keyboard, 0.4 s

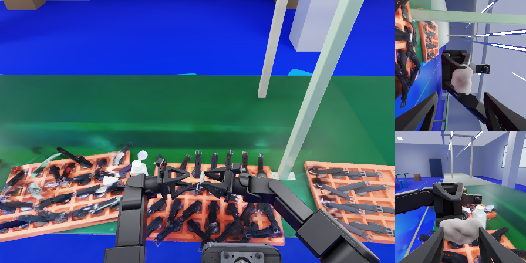R 17 698 467, -98 -10 18, 18 1 98, 40. L -38 702 466, 99 -8 11, -9 -100 3, 58. Camera 917, -1 71 70, 100 1 0

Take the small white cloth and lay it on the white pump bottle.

R> x10 L> d29 w3
